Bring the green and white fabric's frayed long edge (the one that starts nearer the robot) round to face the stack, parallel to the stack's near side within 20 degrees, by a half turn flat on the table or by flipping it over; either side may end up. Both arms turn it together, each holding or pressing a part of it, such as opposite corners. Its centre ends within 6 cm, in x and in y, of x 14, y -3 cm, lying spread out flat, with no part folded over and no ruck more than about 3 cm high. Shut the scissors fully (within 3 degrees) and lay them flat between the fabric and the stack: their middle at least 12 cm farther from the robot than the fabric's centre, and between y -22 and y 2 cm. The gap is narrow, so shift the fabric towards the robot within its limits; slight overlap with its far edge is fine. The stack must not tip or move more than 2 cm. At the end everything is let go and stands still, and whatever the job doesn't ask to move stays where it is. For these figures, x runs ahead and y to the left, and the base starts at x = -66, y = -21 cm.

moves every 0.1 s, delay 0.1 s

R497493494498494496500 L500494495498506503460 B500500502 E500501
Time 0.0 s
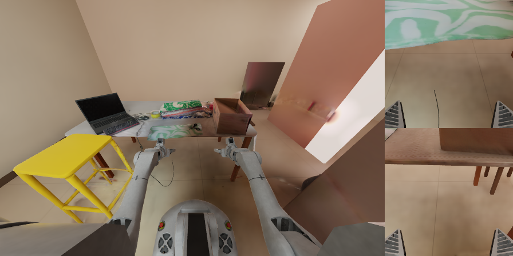C533 R559660414499564577600497503119e553602266 L447661412500564577600499501119e436602265 E500533

R494486489496487493500 L500487490495511506460
R495483487495485491500 L496483488495513509460
R498482488495485490500 L495481489495513509469
R498481488495485490500 L494482488495513509478
R500480489496485489500 L494481489495513509500
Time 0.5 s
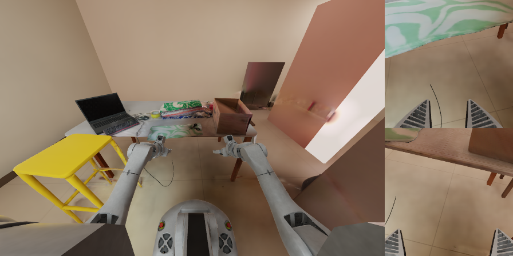C533 R555654407490570570596487527119e566602268 L448655406508571570598508481045e425598269 E500533

R499480489496485489500 L494481489495514509500
R499480488496485490500 L494480490495514509500
R498479489496485491500 L493480490495513509500
R498480489495485490500 L494480490495513509500
R499479490495485490500 L494479491495513509500
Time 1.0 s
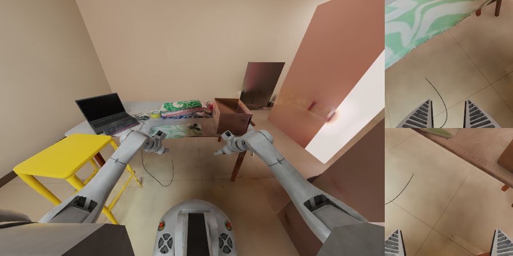C533 R551646400484578560581476554119e585596276 L448647399514579560588519455042e408585277 E500533

R500477491496485490500 L493479491495513509500
R500476492497486490500 L491478491495512509500
R499476491497486490500 L486475495496511510500
R499476492496486490500 L483471498498511511500
R500474493496486490500 L490472496497512509500
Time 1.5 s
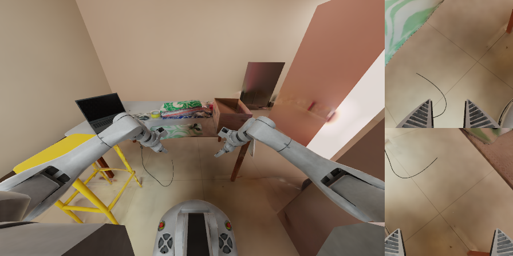C533 R547639391481586547557470576119e601581287 L449640392516587547571523433042e393561287 E500533

R500472495497486490500 L494474494496513508500
R497472495497486491500 L494472497497513508500
R496470497498485491500 L494470499498513508500
R495470497498485491500 L496470498498513508500e498454513
R495470497498485492500 L498470498498513508500e501456512
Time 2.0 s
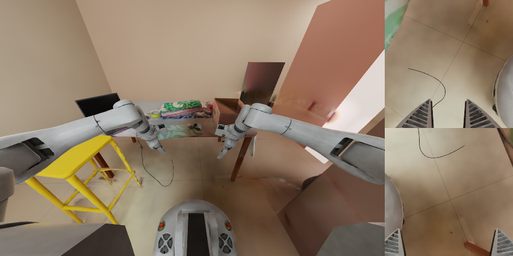C533 R545631384486593533530472591119e608562299 L447633384512593533549524416042e390539295 E500533

R494471497498484492500 L499468500498514507500
R494473496498484491500 L499469499498514507500
R493473495498485491500 L499471497497513507500
R491474494497484492500e496456518 L500473495497514507500
R491475493497484492500e495454517 L502474495497514507500
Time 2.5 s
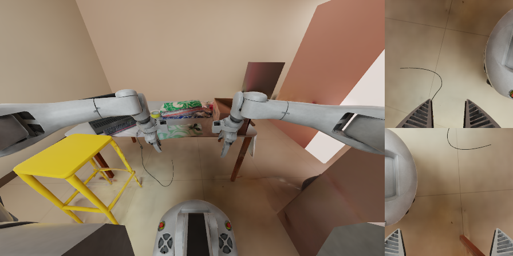C533 R543622377493597522499478598119e608546307 L446623379506597522523520405042e391522300 E500533

R492468499499485492500 L502475494496514507500
R491473494497484491500 L502476494496514507500e512465508
R495484497498490495500 L501484499499508505500e508474505
R497492502501497499500e498488503 L503483510503503501500
Re500493501 L502494505
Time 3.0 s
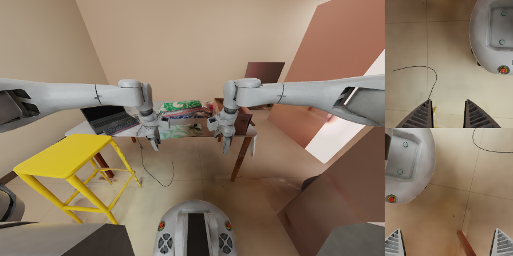C533 R540612373500599516475484596119e605532314 L446615375499599515503515401042e395511303 E500533

R500498501 L501498502
L500498502
L500498502
hold
hold
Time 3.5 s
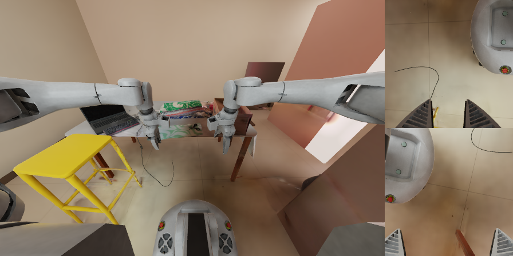C533 R540612374500599517475483595119e605530314 L446614376500599516502516401042e395510303 E500533

B504501500
B509503500
B514504501
B518506501
B520507501
B521508501
B521508500
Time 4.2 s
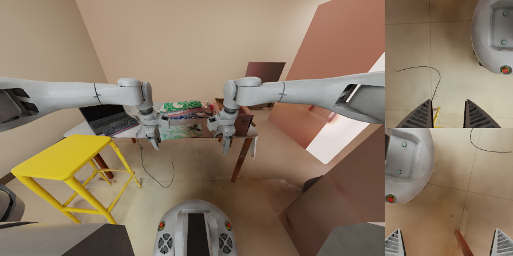C533 R539610376500599517476484596119e604528315 L445612378500599516502516401042e393508305 E500533

B521508500
B521508501
B521508501
B520508501
B520508501
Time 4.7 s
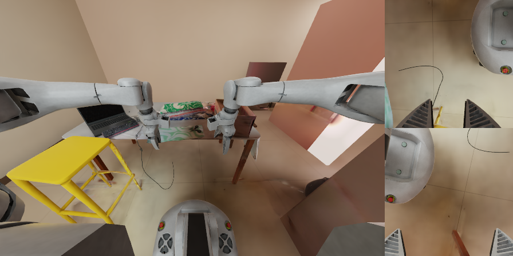C534 R542610370500599517475484595119e607528310 L448612372500599516502516401042e397508299 E500533

B520508501
B521508500
B521508500
B521508501
B521508501
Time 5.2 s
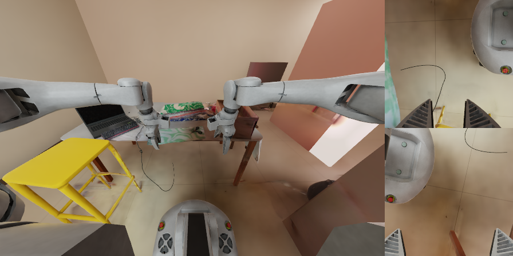C533 R538607374500599517476484596119e604525314 L445609377500599516502516401042e393506304 E500533

B521508500
B521508500
B521508501
B521508501
B521508501
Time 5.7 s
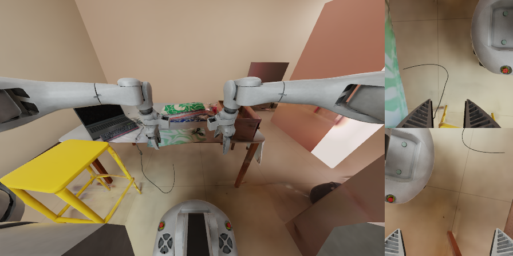C533 R544610373501599517478484596119e608528311 L451613377500599516500516401043e397509306 E500533

B521508501
B521508501
B521508500
B520508500
B520508501
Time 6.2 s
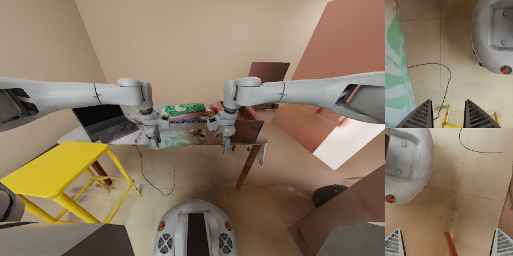C533 R538608368500599517476484596119e604526307 L445610370500599516502516401043e393506297 E500533

B520508501
B521508501
B521508500
B521508500
B521508501
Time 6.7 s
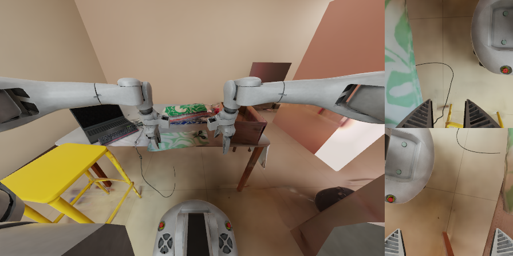C534 R543611372500599517476484596119e608529311 L449614375500599516501516401043e397510302 E500533

B521508501
B521508501
B521509501
B521509501
B521509501
